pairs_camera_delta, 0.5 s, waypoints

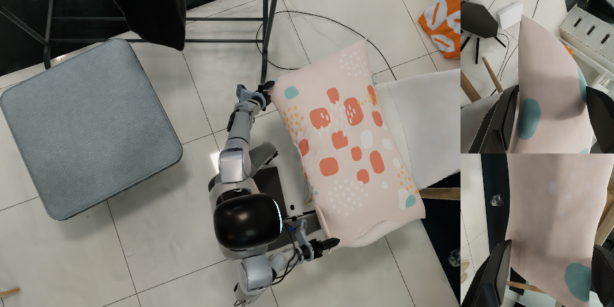R 346 305 1299, 90 -19 39, 30 -39 -87, 65. L 156 -239 1433, 56 -51 66, 7 -76 -65, 61. Camera 1878, 0 -16 -99

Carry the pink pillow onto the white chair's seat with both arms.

R: position x=+0 y=+1 z=-2 rotation rx=+0.0 ry=+0.4 rz=+0.1 grip=-8 | L: position x=-1 y=+4 z=+3 rotation rx=-0.7 ry=-0.4 rz=+0.9 grip=+15
